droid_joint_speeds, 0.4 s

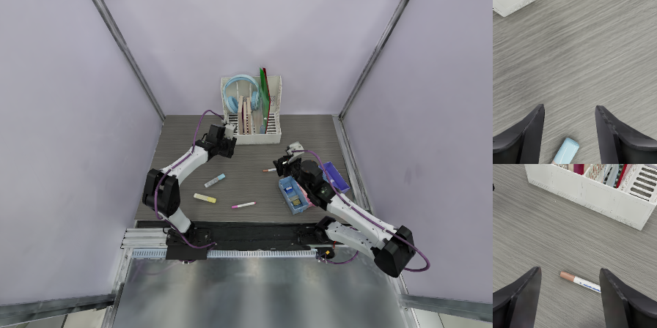R joints 39 51 34 5 9 2, 279 -116 237, 85 48 -20, 49 -87 0, 49. L joints -24 95 71 -23 2 1, 395 123 143, 61 -32 -73, -45 -89 1, 41. Camera -167 10 966, 50 2 -86, 0 -100 -3

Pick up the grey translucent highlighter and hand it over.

[0.00, 0.00, 0.00, 0.00, 0.00, 0.00, 0.44, 0.07, 0.15, 0.24, -0.69, 0.12, 0.44, 0.48]
